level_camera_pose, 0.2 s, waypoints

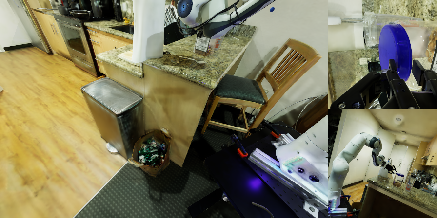R 261 142 884, 52 30 80, -17 95 -25, 30. Camera 310, 5 67 74, 100 -7 0
R565536471552530580483595475030

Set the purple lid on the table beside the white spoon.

R565536471552530580483595475000
